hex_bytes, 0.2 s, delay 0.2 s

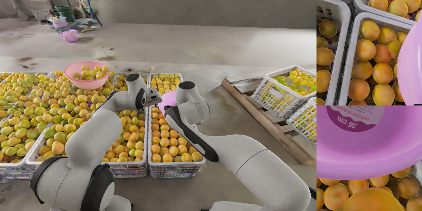R 145 622 461, 7 100 4, 95 -6 -31, 51. L -50 640 596, 25 95 18, 95 -28 17, 78. Camera 1083, 1 72 69, 100 -1 0

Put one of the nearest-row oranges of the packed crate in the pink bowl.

8D37F67358047F27BC6C283B76C7E880E7FA89B01A
